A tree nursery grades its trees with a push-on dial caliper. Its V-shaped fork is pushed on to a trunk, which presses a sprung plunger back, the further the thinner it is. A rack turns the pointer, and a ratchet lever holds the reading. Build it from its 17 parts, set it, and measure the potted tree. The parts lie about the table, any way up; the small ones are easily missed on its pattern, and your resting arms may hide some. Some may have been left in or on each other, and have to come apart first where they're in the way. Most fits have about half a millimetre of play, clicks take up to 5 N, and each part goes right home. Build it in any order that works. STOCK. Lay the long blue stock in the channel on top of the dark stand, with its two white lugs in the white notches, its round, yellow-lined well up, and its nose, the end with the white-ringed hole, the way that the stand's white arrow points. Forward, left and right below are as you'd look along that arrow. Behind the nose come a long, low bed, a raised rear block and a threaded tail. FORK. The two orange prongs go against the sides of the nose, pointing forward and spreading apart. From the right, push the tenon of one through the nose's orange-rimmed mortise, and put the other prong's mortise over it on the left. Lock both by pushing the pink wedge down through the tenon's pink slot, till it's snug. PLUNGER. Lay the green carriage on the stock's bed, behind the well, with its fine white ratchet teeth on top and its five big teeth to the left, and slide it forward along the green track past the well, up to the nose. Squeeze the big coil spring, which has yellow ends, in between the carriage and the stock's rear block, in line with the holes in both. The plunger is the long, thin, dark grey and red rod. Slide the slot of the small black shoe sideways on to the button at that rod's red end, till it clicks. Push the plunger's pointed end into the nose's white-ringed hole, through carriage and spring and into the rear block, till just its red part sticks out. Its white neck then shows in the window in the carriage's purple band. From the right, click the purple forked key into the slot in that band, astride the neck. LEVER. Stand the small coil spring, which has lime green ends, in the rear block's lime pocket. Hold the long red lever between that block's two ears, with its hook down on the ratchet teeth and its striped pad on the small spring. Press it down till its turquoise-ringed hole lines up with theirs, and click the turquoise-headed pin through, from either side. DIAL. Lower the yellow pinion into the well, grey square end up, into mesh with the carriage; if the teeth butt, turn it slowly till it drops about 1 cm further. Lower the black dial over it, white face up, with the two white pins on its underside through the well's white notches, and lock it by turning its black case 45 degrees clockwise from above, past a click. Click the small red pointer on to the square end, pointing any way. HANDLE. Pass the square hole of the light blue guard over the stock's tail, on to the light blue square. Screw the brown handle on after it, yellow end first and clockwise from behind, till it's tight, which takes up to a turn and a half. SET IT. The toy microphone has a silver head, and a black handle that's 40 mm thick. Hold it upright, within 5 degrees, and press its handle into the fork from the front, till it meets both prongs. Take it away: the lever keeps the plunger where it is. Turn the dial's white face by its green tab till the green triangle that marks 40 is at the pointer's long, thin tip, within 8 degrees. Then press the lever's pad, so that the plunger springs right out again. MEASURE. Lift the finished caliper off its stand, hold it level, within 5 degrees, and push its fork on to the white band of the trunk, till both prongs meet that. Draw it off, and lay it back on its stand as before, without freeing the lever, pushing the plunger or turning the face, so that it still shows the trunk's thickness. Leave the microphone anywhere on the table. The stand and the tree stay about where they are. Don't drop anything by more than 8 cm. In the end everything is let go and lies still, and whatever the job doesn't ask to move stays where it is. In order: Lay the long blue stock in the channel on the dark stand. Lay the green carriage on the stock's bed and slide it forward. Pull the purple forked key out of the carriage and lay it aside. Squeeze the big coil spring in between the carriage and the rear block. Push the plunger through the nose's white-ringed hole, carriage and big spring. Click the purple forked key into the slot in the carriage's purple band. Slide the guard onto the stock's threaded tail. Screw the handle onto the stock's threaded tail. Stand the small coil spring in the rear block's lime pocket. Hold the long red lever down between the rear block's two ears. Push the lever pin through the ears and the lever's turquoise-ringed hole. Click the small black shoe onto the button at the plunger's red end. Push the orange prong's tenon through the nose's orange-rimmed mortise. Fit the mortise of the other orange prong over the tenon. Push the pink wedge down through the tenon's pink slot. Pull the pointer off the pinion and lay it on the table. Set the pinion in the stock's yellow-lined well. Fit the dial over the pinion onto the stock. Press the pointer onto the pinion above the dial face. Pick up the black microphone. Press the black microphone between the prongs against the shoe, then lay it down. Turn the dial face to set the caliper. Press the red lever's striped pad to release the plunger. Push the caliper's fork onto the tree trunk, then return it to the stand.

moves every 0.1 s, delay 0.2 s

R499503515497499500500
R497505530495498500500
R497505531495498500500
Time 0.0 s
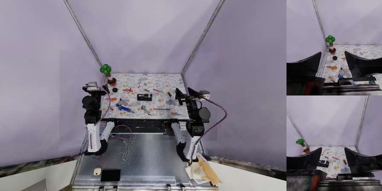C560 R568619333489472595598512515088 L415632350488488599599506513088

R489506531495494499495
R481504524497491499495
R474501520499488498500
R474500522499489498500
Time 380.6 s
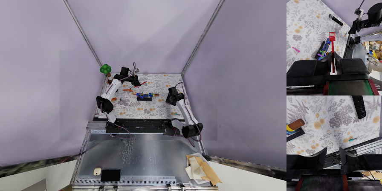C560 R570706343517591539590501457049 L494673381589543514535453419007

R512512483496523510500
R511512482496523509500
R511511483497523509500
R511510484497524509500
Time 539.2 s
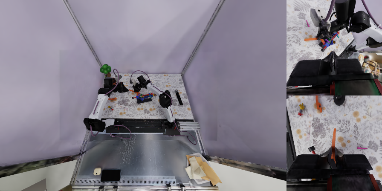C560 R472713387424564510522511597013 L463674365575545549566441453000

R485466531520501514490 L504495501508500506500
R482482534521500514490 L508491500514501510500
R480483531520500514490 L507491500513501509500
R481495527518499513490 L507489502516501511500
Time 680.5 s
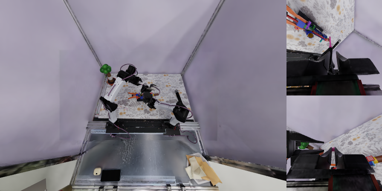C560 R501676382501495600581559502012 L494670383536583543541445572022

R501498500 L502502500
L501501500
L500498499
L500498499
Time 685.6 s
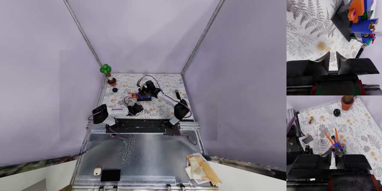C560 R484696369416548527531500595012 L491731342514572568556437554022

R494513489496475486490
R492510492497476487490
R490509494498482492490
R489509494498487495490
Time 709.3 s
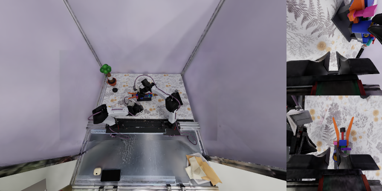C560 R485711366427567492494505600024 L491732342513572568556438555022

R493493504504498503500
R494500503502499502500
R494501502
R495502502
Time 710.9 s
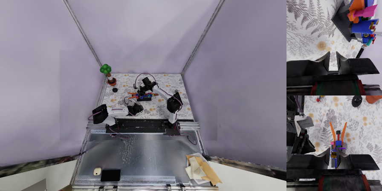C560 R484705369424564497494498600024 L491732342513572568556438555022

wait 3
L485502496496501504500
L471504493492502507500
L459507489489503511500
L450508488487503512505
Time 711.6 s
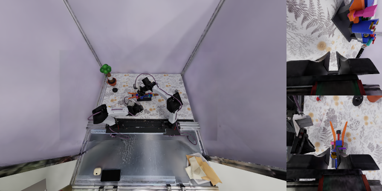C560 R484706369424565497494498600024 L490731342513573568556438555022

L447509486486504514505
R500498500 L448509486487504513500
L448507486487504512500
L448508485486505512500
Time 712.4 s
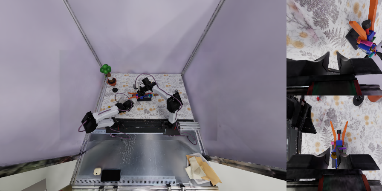C560 R484707369424565496494499600024 L463728342502583555558455567027

L454505485486506509500
L456504485486507509500
L459503487487507508500
L459501489488507508506
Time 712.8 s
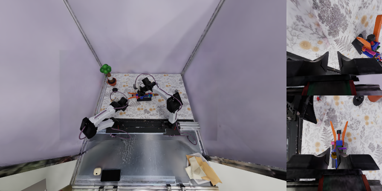C560 R484707369424565496494499600024 L449727342495588547559465573032

L461497491489508507506
L463494494490507506500
L462491497491506505500
L462491498491506505500
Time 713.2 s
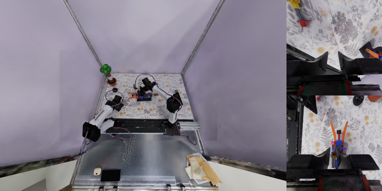C560 R484707369424565496494499600024 L434728340487592537559477577037

L462492498491505505500
L461493499490505505506
L461493499490504505506
L465493501492503504500
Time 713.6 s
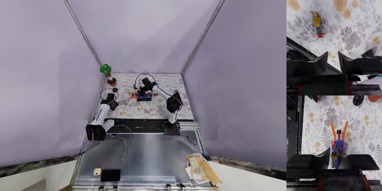C560 R484707369424565496494499600024 L420726340481593531557485581038

L468494503493503504500
L473496504495503503500
L476495506496503503500
L481496506498503503500
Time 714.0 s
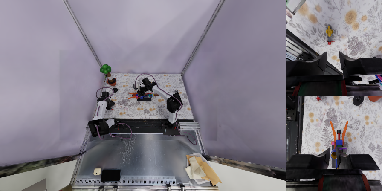C560 R484707369424565496494499600024 L409726340477595521554495584043

L486499507499503502500
L489503506
L490505505500501501500
L492506504
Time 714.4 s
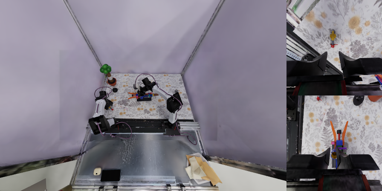C560 R485707369424565496494499600024 L404726340475595518554498584043

L494509502498501500500
L495511500
L496513499497501499500
L497511498497501499500
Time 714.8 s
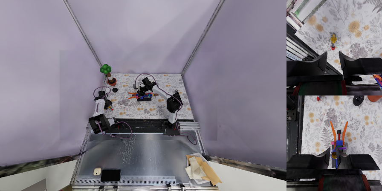C560 R484706369424565496494499600024 L401727341474595518553498585043

L499508499
L500506499
L501505499
L501505498
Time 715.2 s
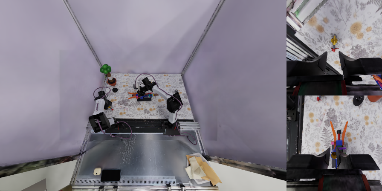C560 R484706369424565496494499600024 L400728341474595517552499585043

L501505498
L501505498
L501503499
hold
hold
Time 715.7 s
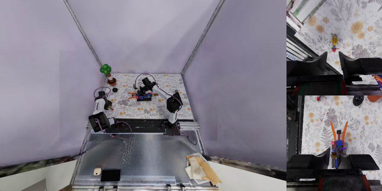C560 R484706369424565496494499600024 L400730341475596516553500585043

hold
L500506506504503503491
L500511512507505506491
L502516510507506506489
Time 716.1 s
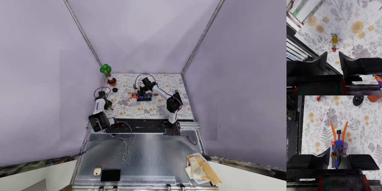C560 R484706369424565496494499600024 L400730341475596516554500584042

L502513510506506506495
L499506510506504505500
L497505509505502505500
L497505508504501504500
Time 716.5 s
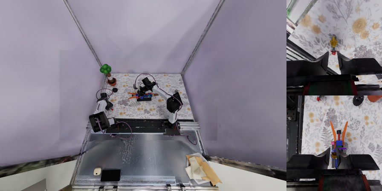C560 R484706369424565496494499600024 L401736341474595519558500582031

L498504506503501504500
L498504505502501503500
L498505503500501502500
L498507501
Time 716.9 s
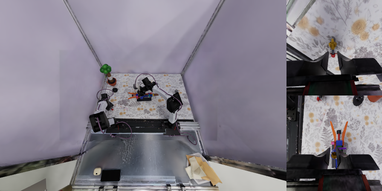C560 R484706369424565496494499600024 L401738342473594522559498581031

L498508500
L498506500
L497502501
L497500502
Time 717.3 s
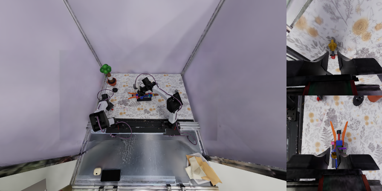C560 R484706369424565496494499600024 L401741342473594521559499581031

L497499502
L498499501
hold
hold
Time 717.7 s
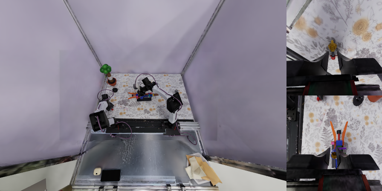C560 R484706369424565496494499600024 L401741342473594522560499580031

hold
hold
hold
hold
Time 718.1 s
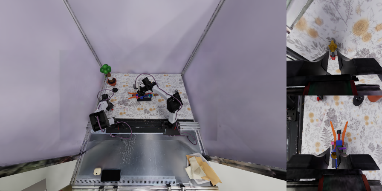C560 R484706369424565496494499600024 L401741342472593522559499580031

hold
hold
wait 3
L500500500500499500470
L500500500500499500470
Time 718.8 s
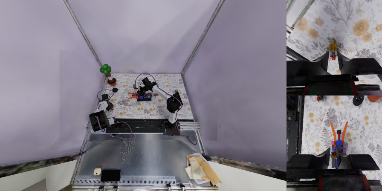C560 R484706369424565496494499600024 L400741342471593522559500581031

L500500500500499500482
L501500500500500500493
L501500500500500500493
L501500500500500500493
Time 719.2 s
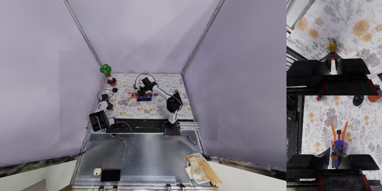C560 R484706369424565496494499600024 L400741342471593522559500581009

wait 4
R499499496497503499500 L504493494497499498493
R498498493493506498500 L507486488495498497493
R498497491490509497500 L516477489495494493493
R498497489489510497500 L523469494496491490493
R497496486488513496506 L533466501497489486493
R497495484486515494506 L541469502495487482493
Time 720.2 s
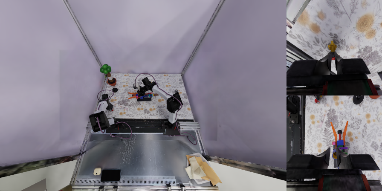C560 R484705367424565496499505600024 L403739339473595517558502582009

R498494486489513495500 L537478499495489484493
R498492486489513495500 L540481498493488483493
R499492486488514495500 L543482497492488482493
R499493489490513495500 L538482500494490483493
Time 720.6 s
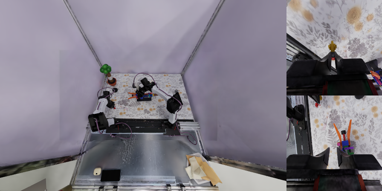C560 R482704363425566495510518598029 L412730341482598513550497586009

R498492488489514495506 L540480502494489482493
R498492487488515494506 L543479501494488482493
R498493488490513495500 L540480501493490483493
R498492487490514495500 L542479502493489482493
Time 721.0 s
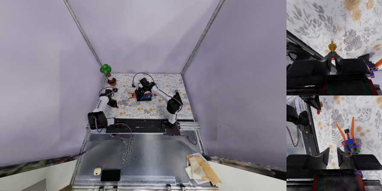C560 R481701359427568496521529594032 L422727342494599508543495590009

R498493486489515494500 L543478502492488481493
R498493489490513495500 L539480501493489483493
R497492489490514495507 L543478502493489482493
R498493489489514495507 L545476502493488481493
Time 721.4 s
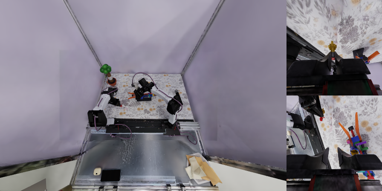C560 R480699355429570496533538586034 L432722344507600504535494594009

R499496490490513495505 L540478502493490483493
R497495490490513495500 L542476503493489481493
R497495492490514495500 L544476503492488481493
R497496494492512495500 L540477502492489482493
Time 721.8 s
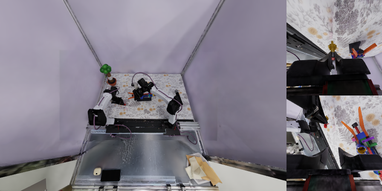C560 R478697351430571496543547577041 L443718345519598502526493596009

R496498495494510496505 L539477501492492483493
R495501495496508496505 L535479501493493485493
R494503496497507497500 L533480500494495486493
R494503497499505497500 L530481500495496488493
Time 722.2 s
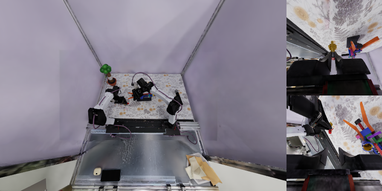C560 R477694349431572496551552568043 L453714346531595499518495598009

R496503500500504498500 L524483502496496489493
R495506501501503498500 L517485503497497491493
R494508501502502498500 L512488504498498493493
R492510501502501498500 L509489503498499494493
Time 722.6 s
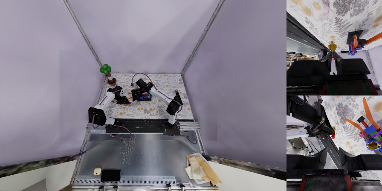C560 R475693347431573496554555564045 L460712344538593496515498599009

R491512501502501498500 L509489503499499495493
R490514502503501498500 L508489503499499495493
R490516504503501498500 L508489503499500495493
R491517505503501497500 L507491502499500495493
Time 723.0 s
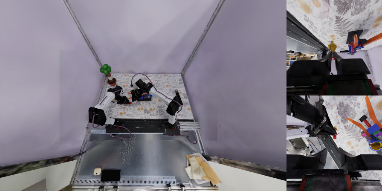C560 R474693345431573495554555564045 L460712345539592496513499599009

R494517506502501497500 L504495500499500497493
R495517506502501497500 L502498498
R495517507502501497500
R495517507502501497500
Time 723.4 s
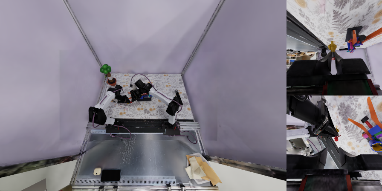C560 R473693344431572495553555565045 L462709346543590496513498599009

R496517506502501497500
R496516505501501497500
R498512503
R500508501
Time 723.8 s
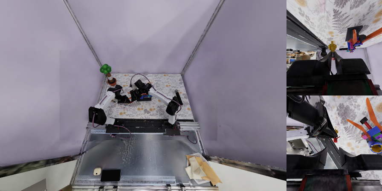C560 R472695346432573497554554565045 L463709346543590496513498599009

R501505500
R502503499
R501502499
hold
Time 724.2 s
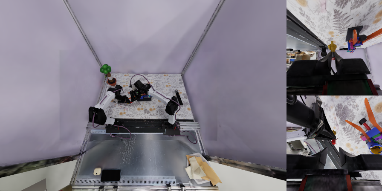C560 R472697346433574498555552565045 L462709346543590496513499599009

hold
hold
R496502500500500501494
R492504502500501502494
R489508501500500502490
